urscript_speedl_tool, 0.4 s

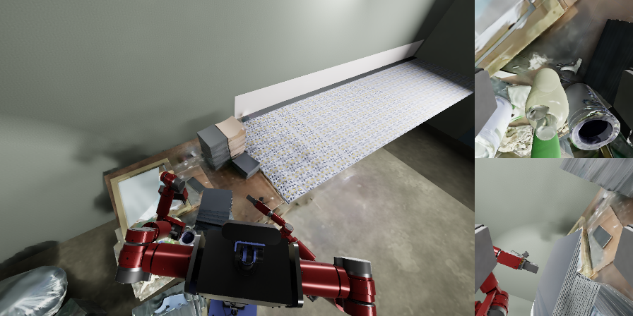R 114 1060 547, -76 -3 65, 27 90 35, 78. L -341 1102 541, 3 100 0, 99 -3 -11, 78. Camera 1370, 2 77 63, 100 -3 0

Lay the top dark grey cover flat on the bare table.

speedl(in_tool([-0.029, -0.017, 0.112, 0.01, -0.43, 0.45]), a=5) # right
rq_move(4) # right
speedl(in_tool([0.000, 0.000, 0.000, 0.00, 0.00, 0.00]), a=5) # left
rq_move(4) # left
